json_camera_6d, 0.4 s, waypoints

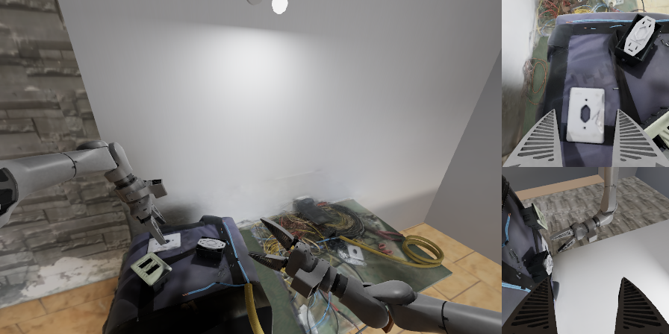R 21 224 644, -84 -37 41, 29 -93 -24, 118. L -337 245 770, 25 82 51, 37 41 -83, 100. Base. Camera 969, 1 -91 -41
{"right": {"position": [0.021, 0.224, 0.644], "rotation": [-0.464, 0.084, -0.882, 0.289, -0.927, -0.240], "gripper": 0.118}, "left": {"position": [-0.337, 0.245, 0.770], "rotation": [0.897, -0.396, 0.197, 0.366, 0.412, -0.835], "gripper": 0.100}, "base": [0.000, 0.000, 0.000]}

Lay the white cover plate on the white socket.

{"right": {"position": [0.021, 0.224, 0.644], "rotation": [-0.464, 0.084, -0.882, 0.288, -0.927, -0.240], "gripper": 0.120}, "left": {"position": [-0.338, 0.247, 0.773], "rotation": [0.917, -0.360, 0.169, 0.312, 0.385, -0.869], "gripper": 0.100}, "base": [0.000, 0.000, -0.001]}
